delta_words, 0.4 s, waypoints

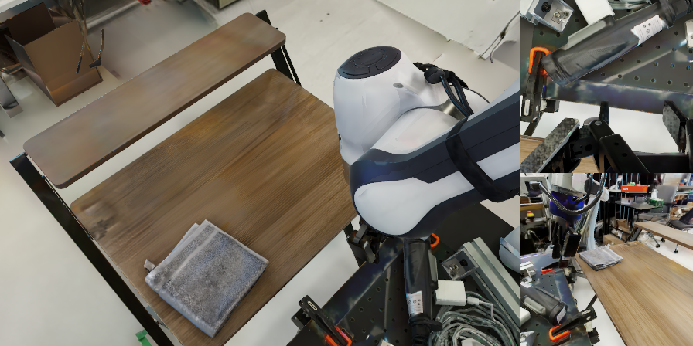R 196 649 303, 23 96 -18, -61 0 -80, 54. Camera 810, 0 82 57, 100 0 0

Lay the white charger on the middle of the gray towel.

R right 117 down 30 near 41 tipnear 5 ccw 23 tipright 1 close 1
